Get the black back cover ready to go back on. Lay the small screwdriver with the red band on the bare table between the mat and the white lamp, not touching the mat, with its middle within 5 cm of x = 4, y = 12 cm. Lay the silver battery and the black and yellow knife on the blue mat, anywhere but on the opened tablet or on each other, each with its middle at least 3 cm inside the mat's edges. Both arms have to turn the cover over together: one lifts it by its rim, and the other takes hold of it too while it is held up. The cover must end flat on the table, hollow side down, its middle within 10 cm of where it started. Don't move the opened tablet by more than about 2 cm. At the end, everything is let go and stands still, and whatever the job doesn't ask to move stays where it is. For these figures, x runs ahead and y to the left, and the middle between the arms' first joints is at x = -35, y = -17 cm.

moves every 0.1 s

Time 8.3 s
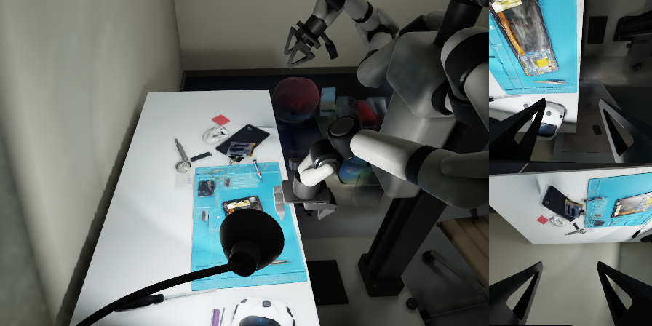C542 R530601482442582499501500400089e615598525 L532653373500600500600500504089e588566320

L496504514498499500460
L492507526496497500460
L489510537497499500460
L490510537497499499468
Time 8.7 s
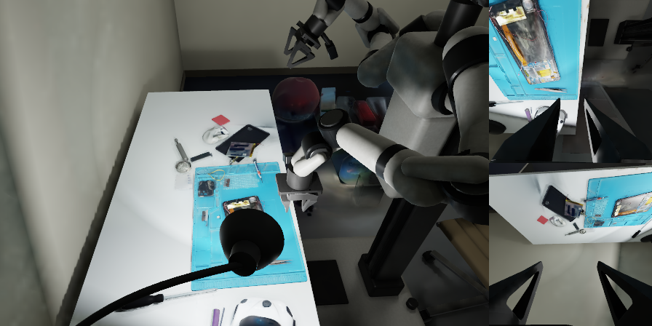C542 R530601482442582499501500400089e615598525 L530656383501600496600500507034e576574326

L488509535496498500484e458516530
L488509537496498500495e459514534
L488508537496498500500
L488508537496498500500
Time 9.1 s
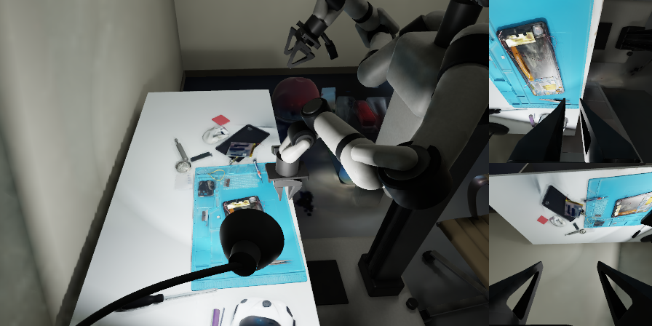C542 R530601482442582499501500400089e615598525 L525660397501600490599500510023e561581339

L491509536496498500500
L492509536496498499500
L492510536496498499500
L491510535495498500500
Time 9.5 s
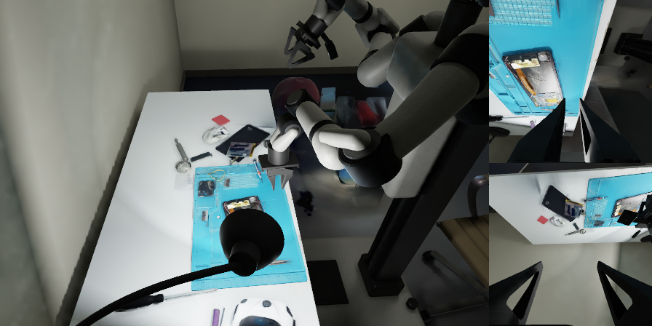C542 R530601482442582499501500400089e615598525 L522665411504599485599498514023e551585355

L488507536495499501500
L488507536495499500500
L490507535496498500500
L491508535496498500500
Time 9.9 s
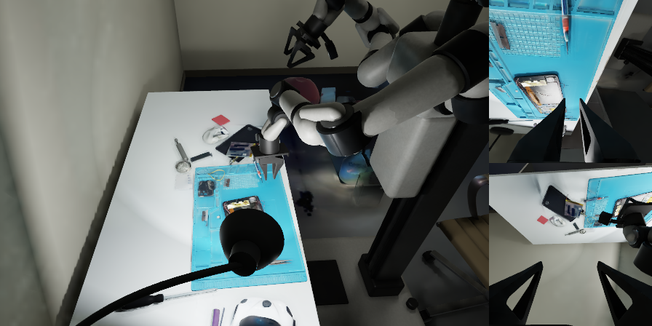C542 R530601482442582499501500400089e615598525 L517668424505598480598499517023e545585374

L491509535495498500500
L492508533496498499500
L495504524
L496504519498500500500
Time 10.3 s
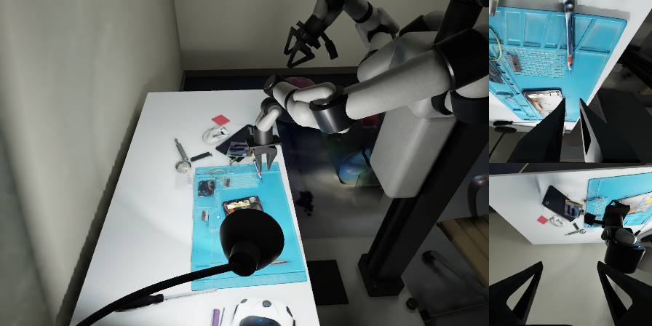C542 R530601482442582499501500400089e615598525 L514671436506597475598499520023e545584391

L496505515497499500500e505492533
L495505515e506491533
L496501516499500501500
L494500512
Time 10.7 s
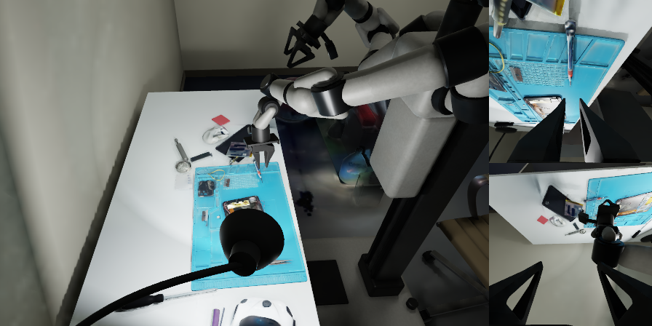C542 R530601482442582499501500400089e615598525 L513673441507596473598499521023e546582401

L497501507498499500500
L497501506
L498502505
L499502504
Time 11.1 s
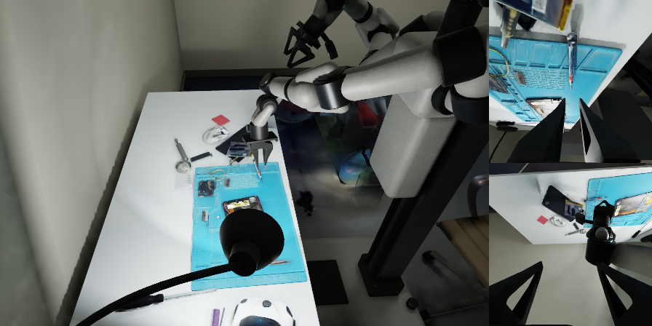C542 R530601482442582499501500400089e615598525 L512673444507596472598499522023e548582407

L498502503e506496514
L498502503498499500500e507496516
L497499504
L498498504
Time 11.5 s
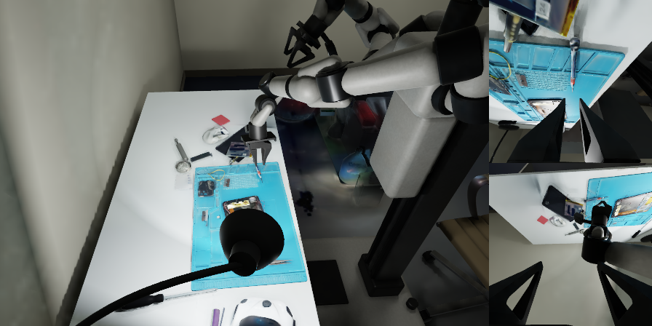C542 R530601482442582499501500400089e615598525 L511674445507595470598500521023e550581411

hold
L499500497
L499500497
L499500497
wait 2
L500509498
L499517497
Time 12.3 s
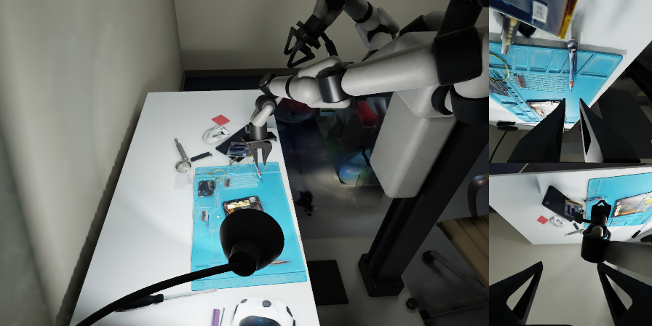C542 R530601482442582499501500400089e615598525 L511676445507595470597499522023e551582412

L500519497
L501515500
L501511503
L500509501
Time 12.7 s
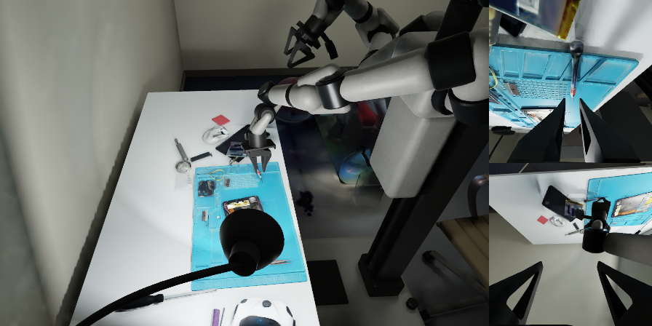C542 R530601482442582499501500400089e615598525 L511681444508595470597499523023e551586412

L500507500
L499506501
L499505502
L500505502
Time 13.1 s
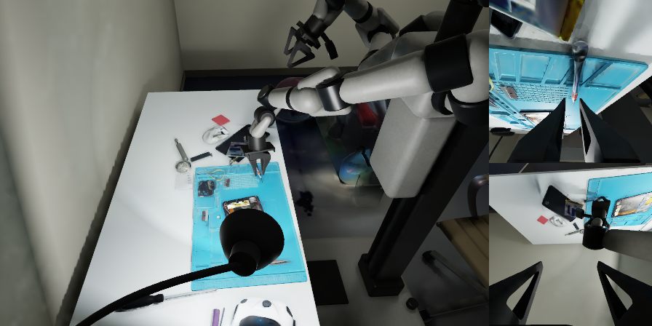C542 R530601482442582499501500400089e615598525 L511684443507595470597500523023e552588413

L501505502
L500505502
L500504502500501500478
L501502502501501500478
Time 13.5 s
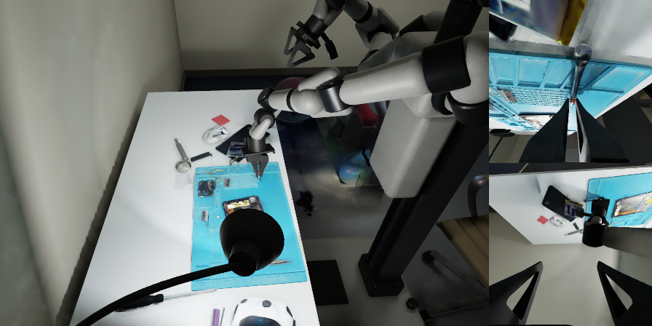C542 R530601482442582499501500400089e615598525 L511685443507595470597500523010e553589414

L502500503501501500490
L501500502500500500493
L501501500500500499493
L501500501501500499493
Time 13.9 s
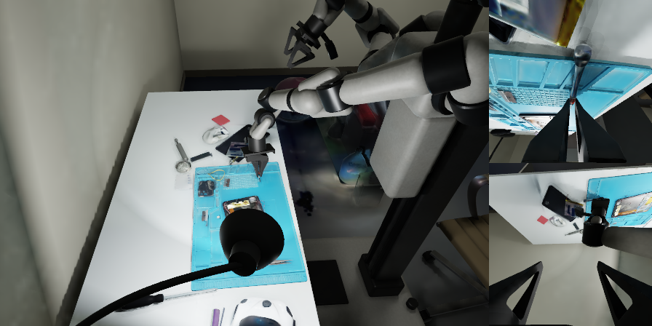C542 R530601482442582499501500400089e615598525 L511686443507595470597500522008e553589414

L501500502
hold
hold
hold
L501477498500501500493
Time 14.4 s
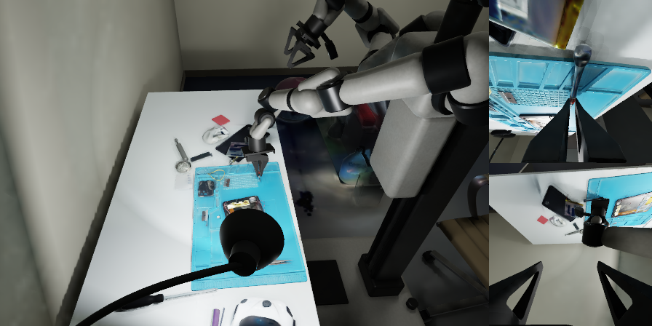C542 R530601482442582499501500400089e615598525 L512685444508595471598498521008e552587413

L501454495500502500493
L493457478498508503493
L490476462498514504493
L494492462498510501493
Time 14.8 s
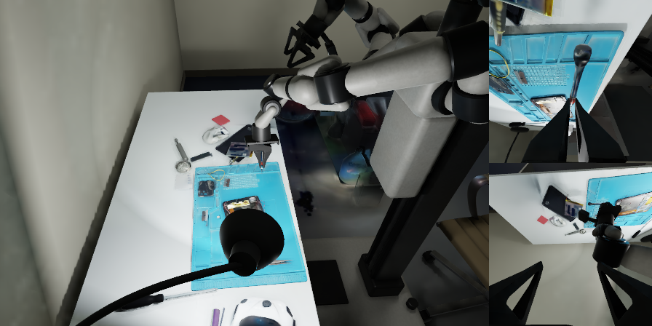C542 R530601482442582499501500400089e615598525 L513673438503596471600499508008e547577401

L494496462498511501493
L496496465499515502493
L500498472499512501493
L494497467498511502493
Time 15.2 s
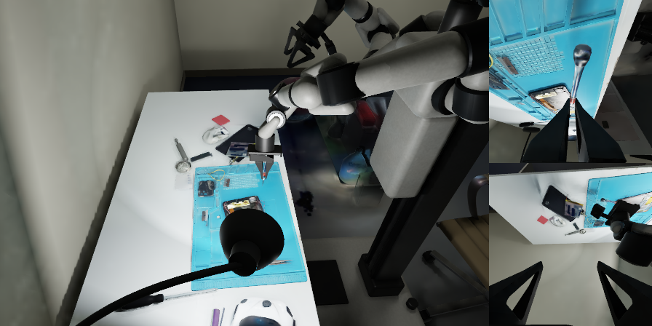C542 R530601482442582499501500400089e615598525 L513672426499596471600499490008e546570389

L495497465499515502493
L498497470499512501493
L494496468499511502493
L495496466499515502493
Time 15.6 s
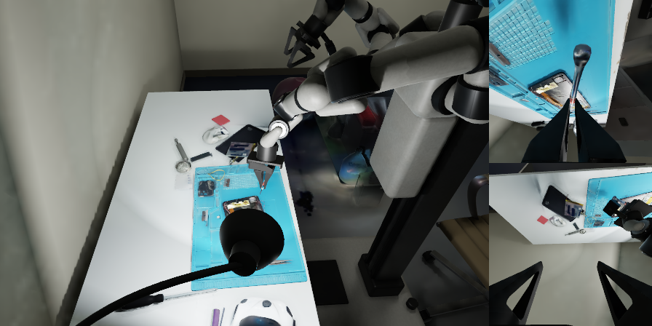C542 R530601482442582499501500400089e615598525 L513672415492596472596499471008e547564381

L498498472499512502493
L495497469499511502493
L497497468499516502493
L497496473499512502493
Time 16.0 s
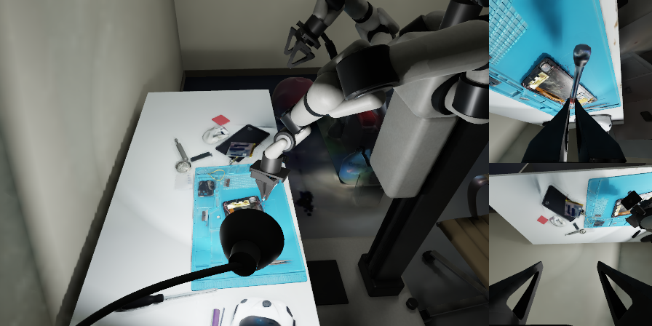C542 R530601482442582499501500400089e615598525 L513672406487595473589500455008e549558374

L496497468499511502493
L497497468500516501493
L497496474499512501493
L496496469498511502493e511493476
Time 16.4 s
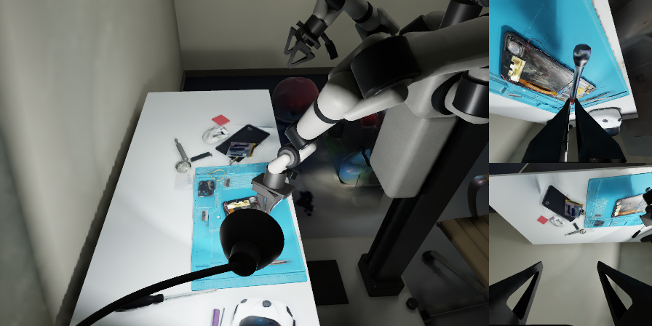C542 R530601482442582499501500400089e615598525 L513672391481595474579499439008e554552367

L497497469500516502493e514493472
L501498473500511500493
L499498468499511501493
L498497469500516502493
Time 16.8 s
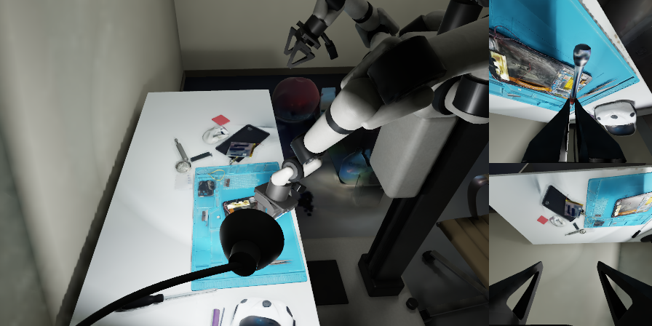C542 R530601482442582499501500400089e615598525 L513672382476595480566501424008e558550359

L497496476500512502493e514498475
L498497469499511501493e516500470
L499498469500515501493
L500499474500511501493
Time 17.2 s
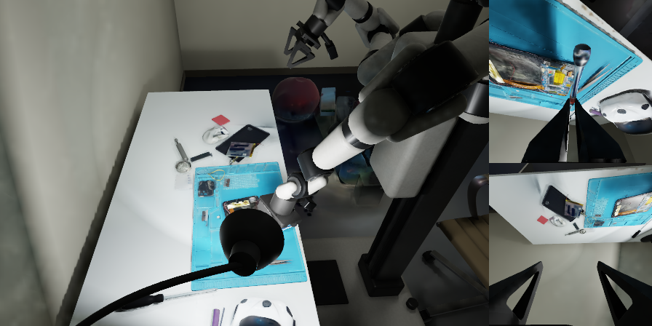C542 R530601482442582499501500400089e615598525 L514671373472595486551502414008e563549351

L498498467498510501493e515500480
L494496467499516502493e518501476
L495497470500511502493
L500499467499510501493
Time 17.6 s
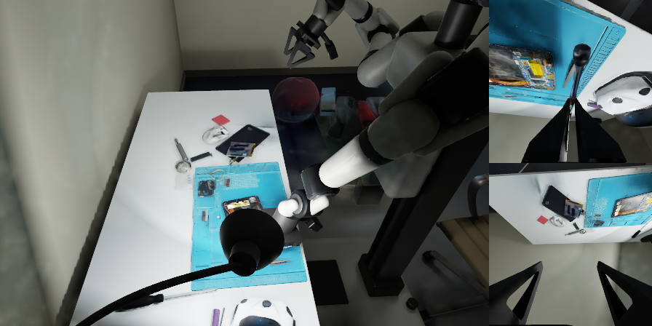C542 R530601482442582499501500400089e615598525 L513670360469594490534501406008e569548343

L501500467499515500493
L498498472499512501493e514505483
L496500469499511502493e515509479
L498505466500514502493
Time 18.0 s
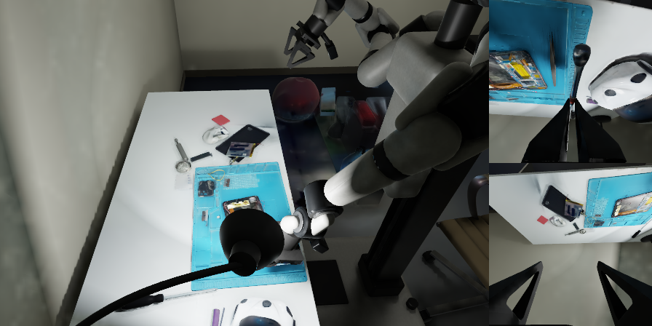C542 R530601482442582499501500400089e615598525 L512670350466594497514502401008e573550339

L504508469499511500493
L502515481498504500493
L498521495500502500493e499521489
L498524499e500525487
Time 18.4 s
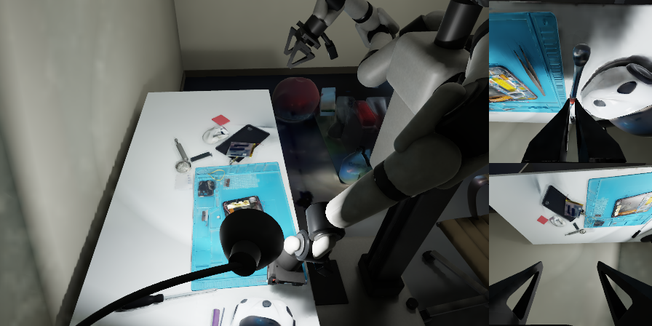C542 R530601482442582499501500400089e615598525 L513677345466594499507502400008e572555336

L501519495500501500493
L506517488
L500512493
L497509498e502511493
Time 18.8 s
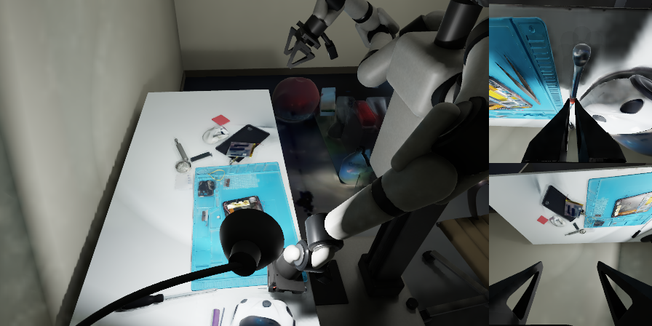C542 R530601482442582499501500400089e615598525 L514682342467594499507501400008e572560334

L497505499e504509492
L498504498
L502505497
L501506498
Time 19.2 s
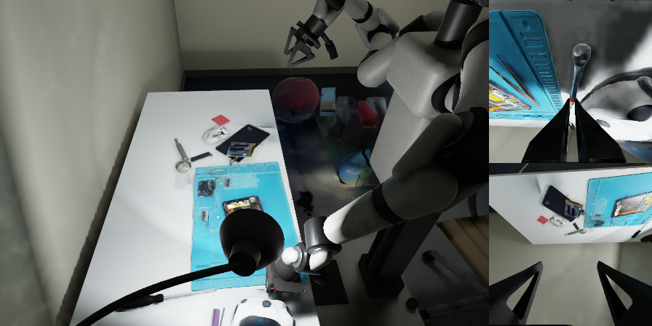C542 R530601482442582499501500400089e615598525 L513684343467594499507502400008e572563332

L500506499
L499506499
L497504497
L496502499499501501514
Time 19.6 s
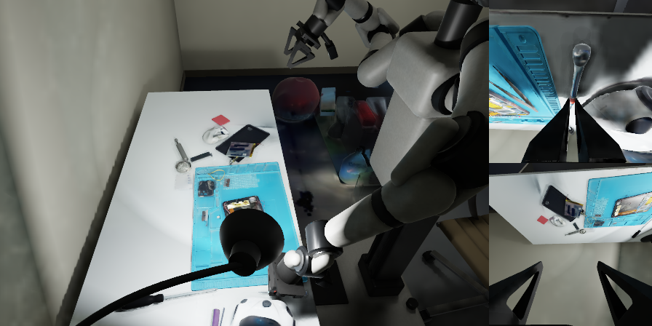C542 R530601482442582499501500400089e615598525 L515686342468595499507501400008e572564332

L496500499499502501513e502503497
L496500499499501501512e502503497
L498500498
L500500497
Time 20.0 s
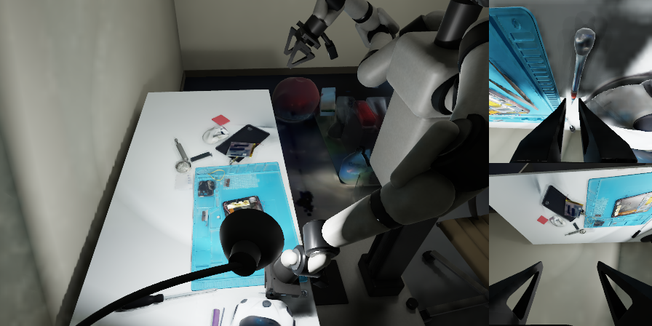C542 R530601482442582499501500400089e615598525 L512686342466594499506501400020e572565332

hold
hold
hold
hold
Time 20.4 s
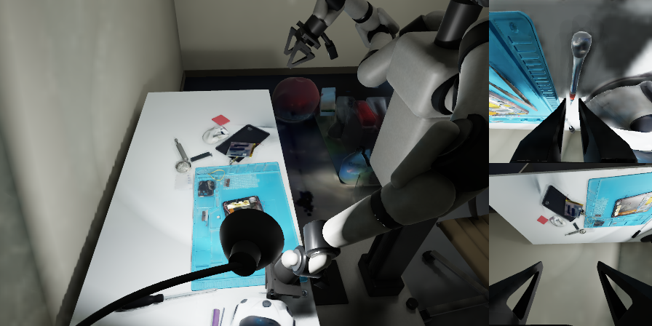C542 R530601482442582499501500400089e615598525 L513686342466594498506500400020e572565332

hold
hold
hold
L500477501
L500455501
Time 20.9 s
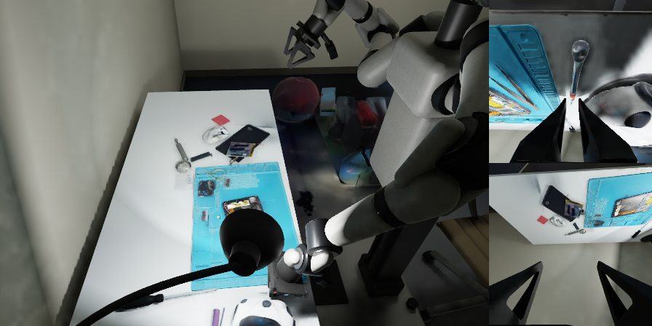C542 R530601482442582499501500400089e615598525 L515682342468595499505500400020e574563331

L494448518505499502510
L493459531509496503510
L498480543512497501507
L499494542512497501500
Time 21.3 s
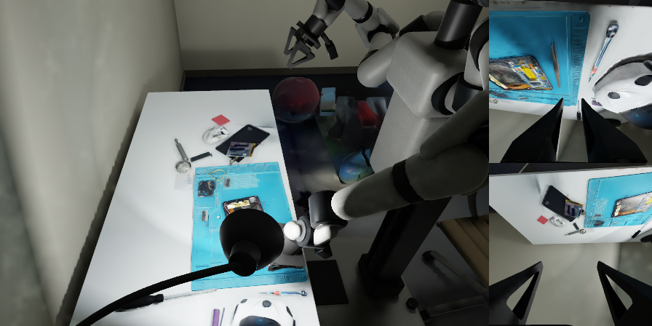C542 R530601482442582499501500400089e615598525 L513669353465593507509511401030e579555331

L498499540511497501500
L501501527508498500500
L499500527508498500500
L496499535510497501500
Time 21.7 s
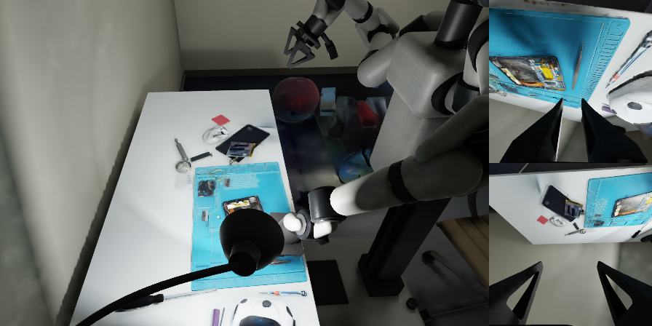C542 R530601482442582499501500400089e615598525 L513669363464592516514522403030e578556330

L497499546512498501500
L500500532508500501500
L500500529508499501500
L498499535510497501500
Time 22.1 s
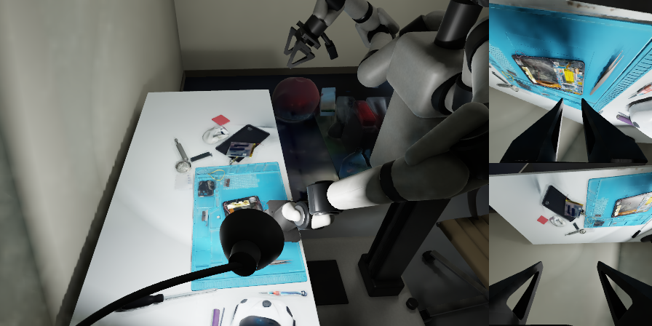C542 R530601482442582499501500400089e615598525 L512670375462589525516532407030e576559331

L499499544513497500500
L499499532509499500500
L499499530508499501500
L498498536510498501500
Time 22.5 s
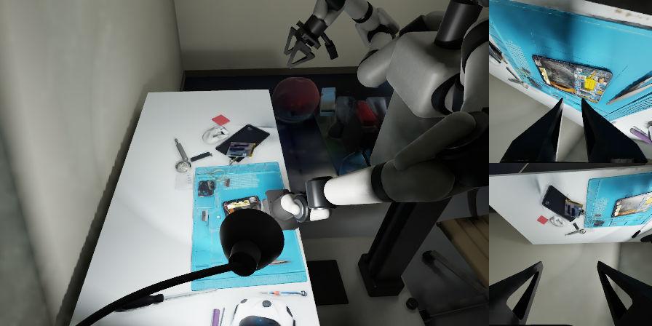C542 R530601482442582499501500400089e615598525 L512670386460586533519543412030e574563331

L499498546513498501500
L501499532509499500500e494514500
L501500529508499500500
L499499534510498501500
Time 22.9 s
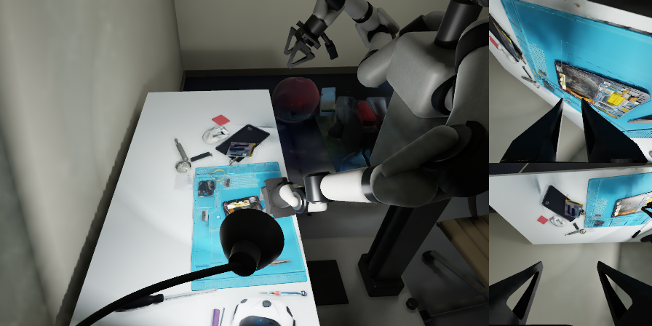C542 R530601482442582499501500400089e615598525 L511670399458580542521554418030e571568332

L499500541512497501500
L502499533509499500500
L501498532508499500500
L499498535510497501500
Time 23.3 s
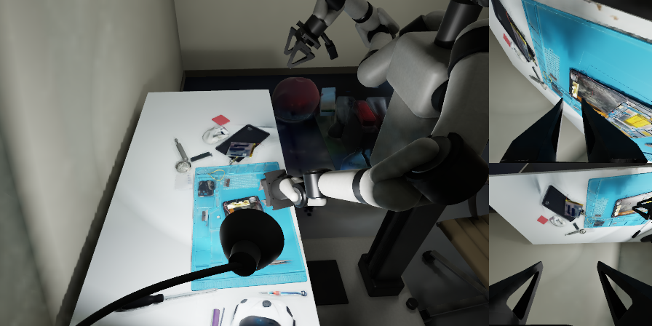C542 R530601482442582499501500400089e615598525 L511670410456575549523563425030e568574333

L498497544513497501500
L503499532509499500500
L501498530508499500500
L499497535510498501500
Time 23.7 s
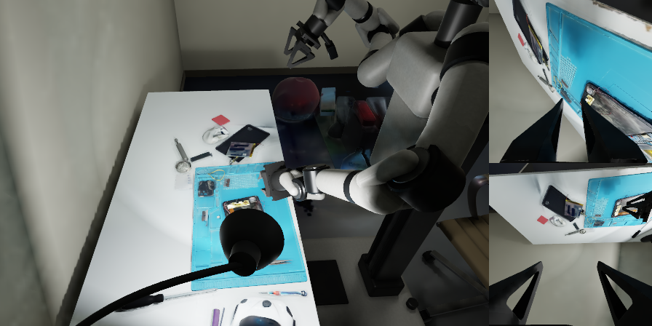C542 R530601482442582499501500400089e615598525 L511670422454568557524571434030e565581336

L497496544513497501500
L502500531508499500500
L500501527508498500500
L497499531509497501500
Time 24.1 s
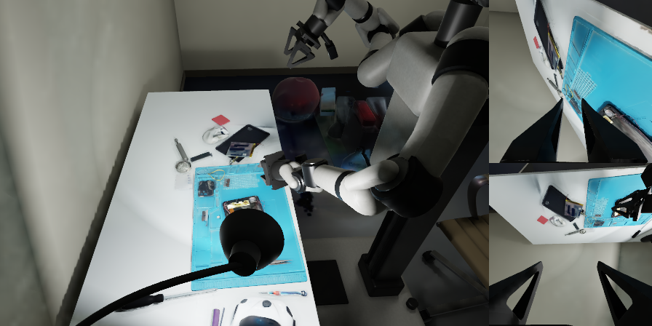C542 R530601482442582499501500400089e615598525 L510669434451560563525579444030e562589340

L496499540512496501500
L502499530509499500500
L499501527508498500500
L496502531509497501500
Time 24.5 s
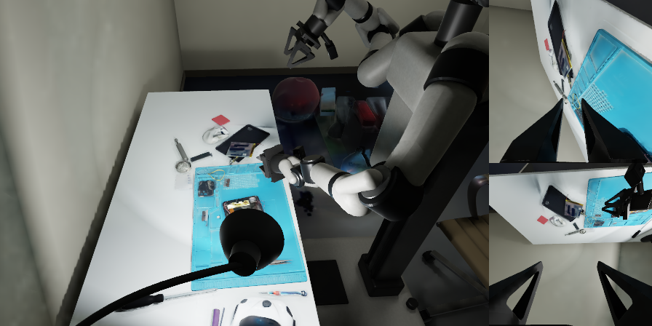C542 R530601482442582499501500400089e615598525 L510670446449552568526585454030e560598345

L495501538510497501500
L502500530508499500500
L496506518505499501500e502520511
L493511512503499502500e503520511
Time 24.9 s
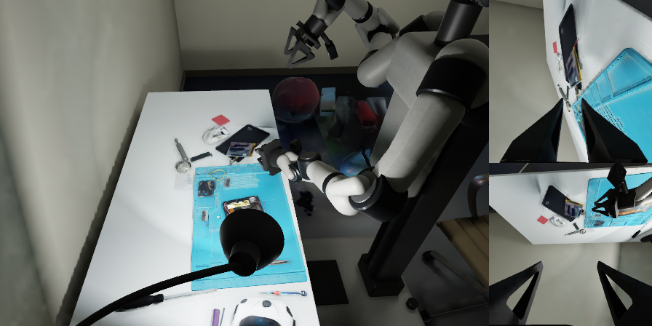C542 R530601482442582499501500400089e615598525 L508672455446546571527589463030e560607351

L493514509
L498508513503501500500
L498505512503501501500
L496504508
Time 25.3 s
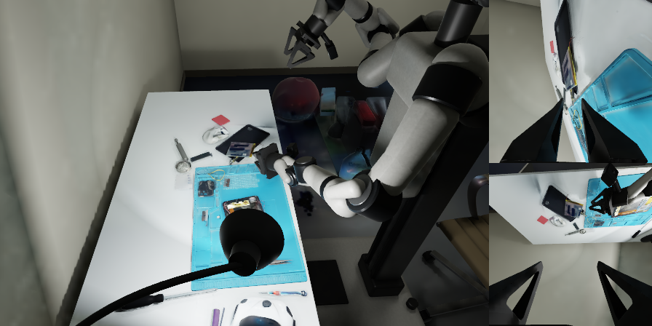C542 R530601482442582499501500400089e615598525 L507676457446545571527589464030e560611354

L497503507
L498501507e504511504
L497500507502500501500e505511503
L499503505
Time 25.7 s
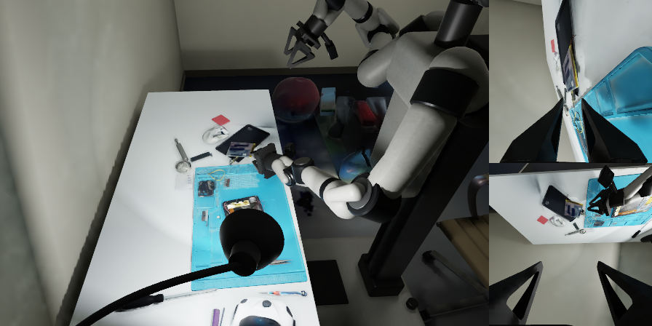C542 R530601482442582499501500400089e615598525 L506678459445543572526590465030e562615356

L500504505
L499502505
L499499505
L498497504
